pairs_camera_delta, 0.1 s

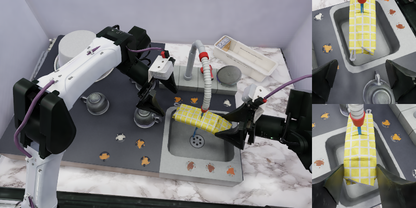R 193 60 572, -83 -16 53, 45 -75 48, 57. L 37 -13 608, 81 57 13, -44 75 -49, 86. Camera 695, 0 -52 -85

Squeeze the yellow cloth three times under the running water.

R: position x=+0 y=+0 z=+0 rotation rx=+0.0 ry=-0.1 rz=+0.0 grip=-41 | L: position x=+2 y=-1 z=-9 rotation rx=-0.5 ry=+2.4 rz=-0.8 grip=+1
